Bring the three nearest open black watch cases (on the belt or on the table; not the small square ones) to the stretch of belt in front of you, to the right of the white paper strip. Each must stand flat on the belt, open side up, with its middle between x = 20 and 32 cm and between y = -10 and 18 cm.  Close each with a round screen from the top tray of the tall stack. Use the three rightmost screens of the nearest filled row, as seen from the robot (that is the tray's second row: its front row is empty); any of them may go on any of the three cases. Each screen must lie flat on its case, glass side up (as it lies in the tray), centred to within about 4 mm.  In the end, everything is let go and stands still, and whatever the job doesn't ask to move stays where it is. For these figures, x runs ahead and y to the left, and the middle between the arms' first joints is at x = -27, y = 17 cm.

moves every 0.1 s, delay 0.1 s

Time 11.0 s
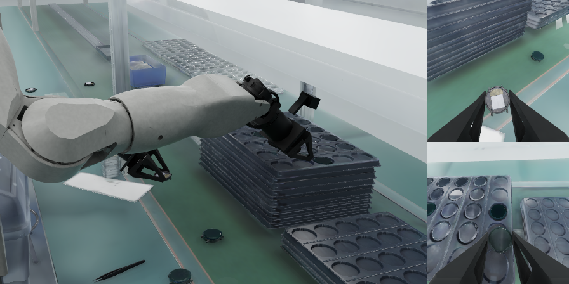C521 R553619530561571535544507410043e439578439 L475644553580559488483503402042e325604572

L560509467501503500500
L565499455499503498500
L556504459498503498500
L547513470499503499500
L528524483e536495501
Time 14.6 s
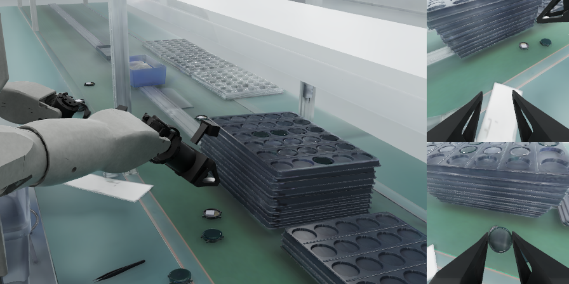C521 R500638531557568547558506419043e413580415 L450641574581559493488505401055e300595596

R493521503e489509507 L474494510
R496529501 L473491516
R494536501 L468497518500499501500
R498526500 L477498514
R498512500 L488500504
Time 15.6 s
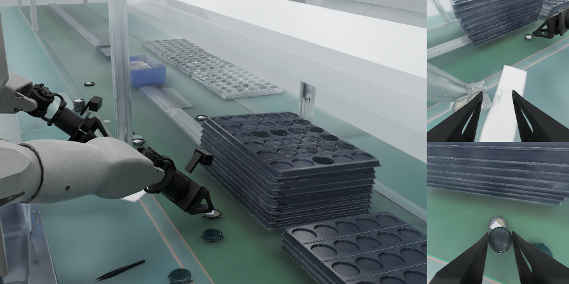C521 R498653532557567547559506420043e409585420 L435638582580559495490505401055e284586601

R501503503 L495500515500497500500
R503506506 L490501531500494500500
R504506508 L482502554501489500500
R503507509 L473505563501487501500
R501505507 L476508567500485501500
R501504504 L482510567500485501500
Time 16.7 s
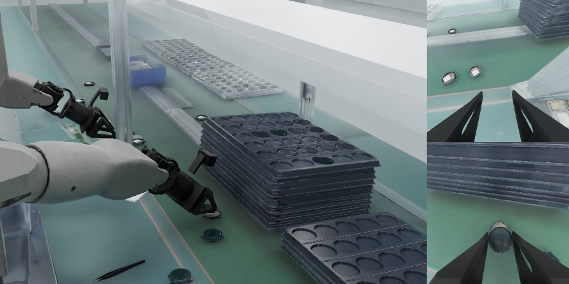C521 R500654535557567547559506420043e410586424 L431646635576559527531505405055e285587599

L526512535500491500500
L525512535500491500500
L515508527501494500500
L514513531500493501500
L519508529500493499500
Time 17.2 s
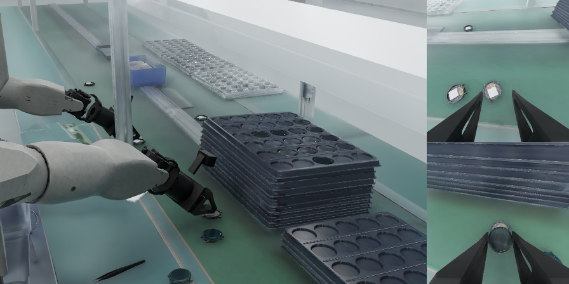C521 R499655535557567547559506420043e410586424 L443653654571558540545506411055e303596598

L513508521500494500500
L507502510
L502497502
L498501501
L497501501
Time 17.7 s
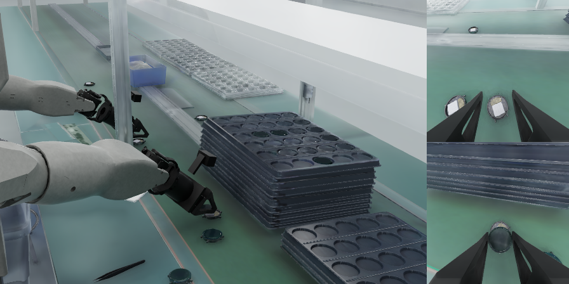C521 R499655535557567547559506420043e410586424 L448654660569558543550505414055e311598598

L498501501
L498501501
L499500501
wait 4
R503501502 L497507498
R506502505 L494515496
R508502506 L495516496
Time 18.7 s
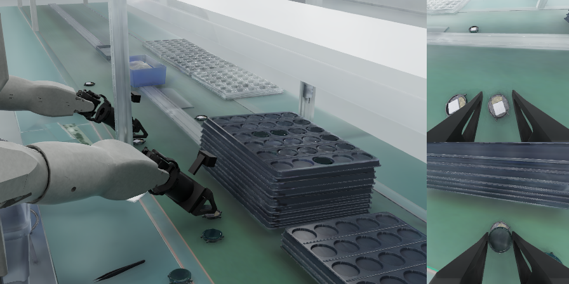C521 R500655535557567547559506420043e410587424 L447655660569558544550505414055e310598598

R508501507 L496516497
R506502504 L500511497
R504503502 L502507497
R501504501 L501505498500501500482
R500506500 L502502498500501499482
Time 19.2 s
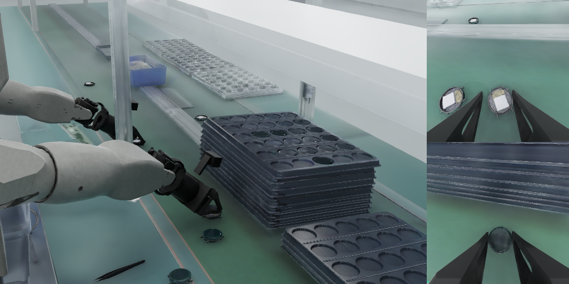C521 R503656537557567547559506420043e412588427 L445661660568559544551505414051e310598597

R499504500500500500514 L500503499500500500490
R500501500500500500513 L500503499500500501495
R501499500500500500509 L500497499500500501495
R501499500 L501492499500500500495
R501493500 L501484499499500500505
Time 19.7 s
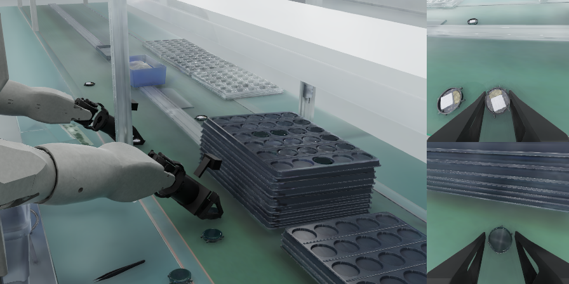C521 R503658537557567547559506420055e412588428 L445661659569558544551505414043e310598597

R500487500 L502477499
R501475498500501500500 L501483500
R503465496 L500494499
R509449490500504500500
R511441487499507502500e497497492
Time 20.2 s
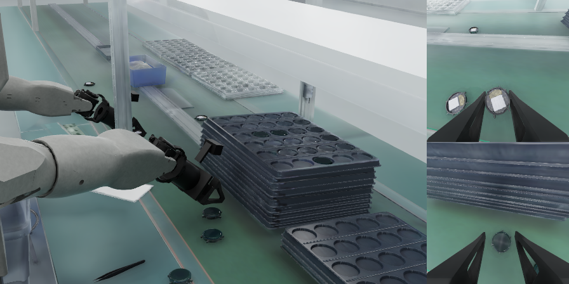C521 R504647538558567547558506419055e413587426 L446654658570557543550504414043e309598597

R514435488499507502495e498499498
R514436492499507502495
R522450503500505503500
R534460511500504503500
R554474520501504501500
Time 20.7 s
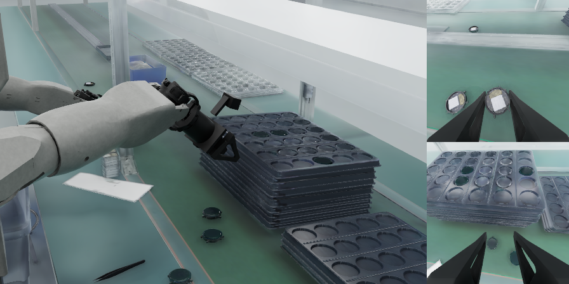C521 R513619533560571538548506413050e416586427 L446654658569558543550504414043e309598597

R565485524501503499500e551492537
R569497527e554487538
R571501529500501500500e555484542
R568508522e547485540
R560512521e541486538
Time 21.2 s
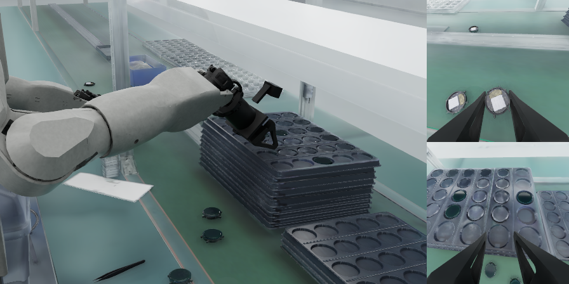C521 R537617542560571536545506411050e432584442 L446654658569558543550504414043e309598597

R539507515e527490526
R519501505
R503499501
R500502498
hold
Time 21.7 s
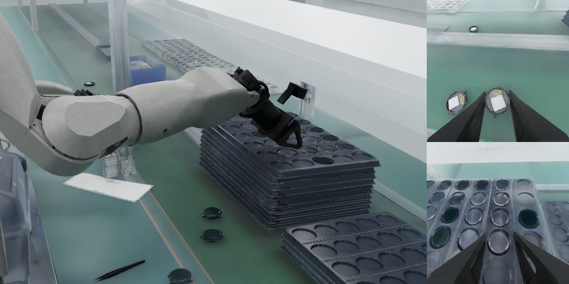C521 R550619548561571536545507411050e442581451 L446654658569558543550504414043e309598597

R499501498
R499501498
R499501498
R500502498
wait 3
R499504499 L492495487500504500500
R498508499 L483490474500507500500
R498509498 L471485459501510500500
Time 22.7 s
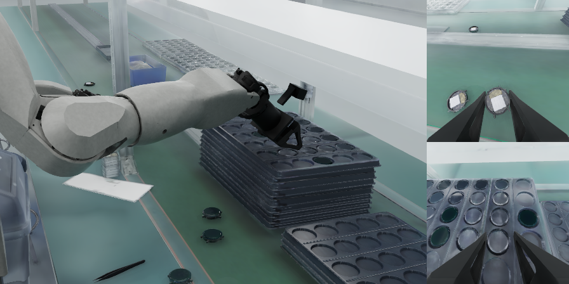C521 R550619548561570536545507411050e441581450 L445652657570558542549504413043e306597597

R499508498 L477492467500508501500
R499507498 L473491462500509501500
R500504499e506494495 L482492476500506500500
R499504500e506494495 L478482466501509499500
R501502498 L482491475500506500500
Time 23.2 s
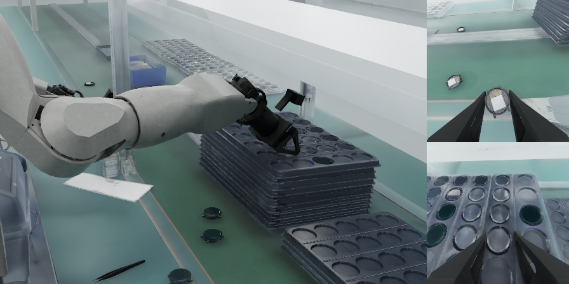C521 R548623548561571537545507411050e441581449 L434647640575559532536504407043e290591597

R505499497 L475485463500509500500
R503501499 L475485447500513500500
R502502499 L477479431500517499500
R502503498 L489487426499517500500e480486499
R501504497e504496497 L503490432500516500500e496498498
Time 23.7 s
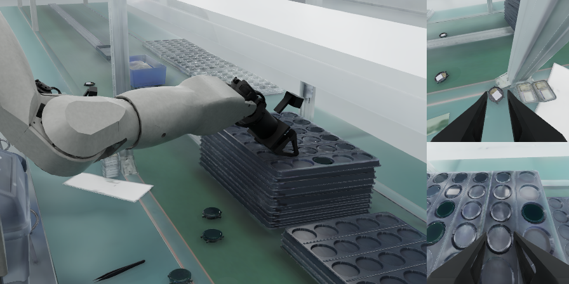C521 R548624548560571537545507411050e442580448 L424640616579559516517505402037e277583598

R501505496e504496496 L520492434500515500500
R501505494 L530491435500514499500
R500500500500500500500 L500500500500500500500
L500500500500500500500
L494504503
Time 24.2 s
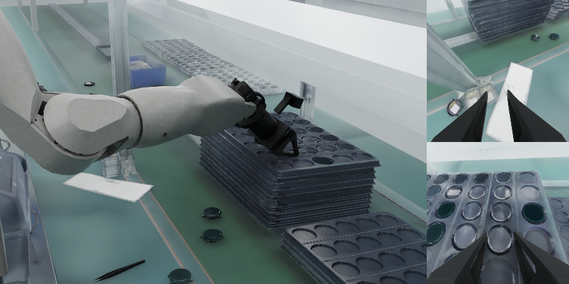C521 R548624548561570538546508411050e442579448 L430638593581558502499504400037e279585597

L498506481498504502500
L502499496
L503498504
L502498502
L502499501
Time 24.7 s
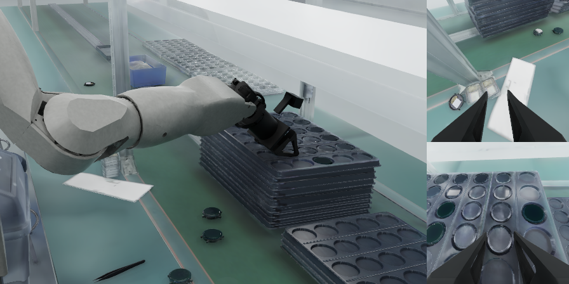C521 R548624548561570537545508411050e442579448 L428640590580560500497503400037e278584597

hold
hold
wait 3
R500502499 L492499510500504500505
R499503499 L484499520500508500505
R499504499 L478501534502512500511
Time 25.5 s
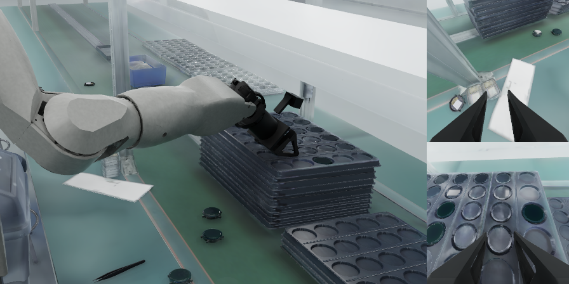C521 R548624548561570537545508411050e442579448 L428639592580560497494503400039e278582600

R499503499 L479504527502510501509
R498504498 L476505530500514500506
R498504498 L483512535499518500509
R498504498 L488520541500522501508e512476553
R498504499 L503526543502519501510
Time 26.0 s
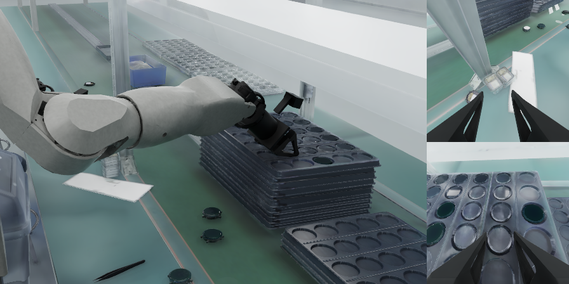C521 R548624548561570537545508411050e442579448 L419641605578558476470501405054e275572619

R498504498 L516517533503511499506
R499504498 L524514520501509498500
R498504499 L518514505498511499500
R498504499e503497496 L518520512500509501500
R499503499e503496496 L523519516501508500500
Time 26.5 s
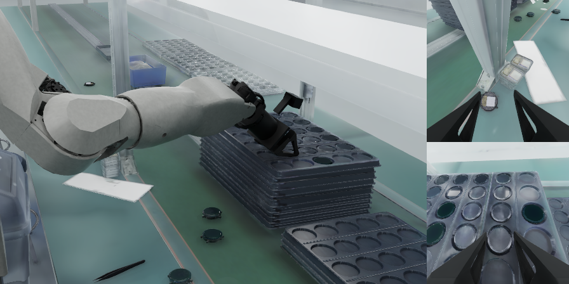C521 R548624548562569538545508411050e442579447 L425650616571558460449502414061e287572632

R499503498 L519509511501505499500
R499503499 L512500506
R499503499 L501499498
R499503499 L497503496
R499503499 L497503496
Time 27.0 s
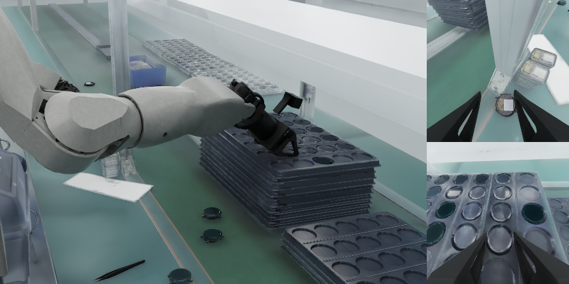C521 R548624548562569538546508411050e443578447 L431653622569558458446504416061e294575634

R499503499 L498502497
R499503499
R500503499
R499503499
R499503499500500501487 L496504495
R499503499500500501487 L493508489
R498503501500499501493 L494511490
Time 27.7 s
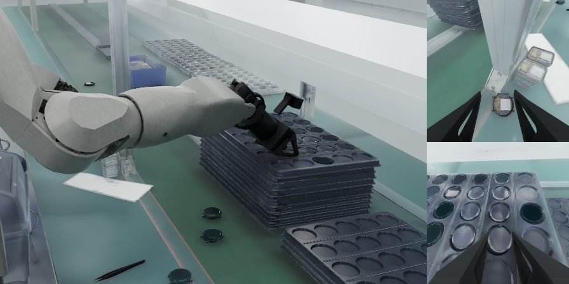C521 R548624547562569537545507411044e443578446 L430654620569559457445504417061e294575634

R498503501500499501494 L497510494
R498496501500499501494 L501508501
R498489501500500501494 L501509503
R496482501500500500504 L502508503
R496475501 L503505502
